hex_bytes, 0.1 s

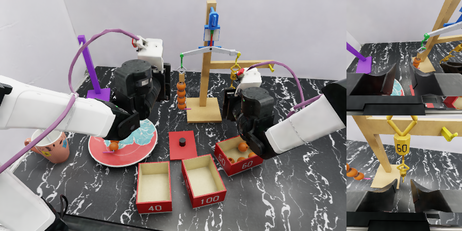R 181 462 554, -4 15 99, 100 -1 5, 42. L -50 360 535, 18 8 98, 98 1 -18, 41. Camera 552, -1 68 73, 100 2 0

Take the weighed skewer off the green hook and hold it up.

80B7FA79E80D8077FF87D8028DA7E98517E67F189D
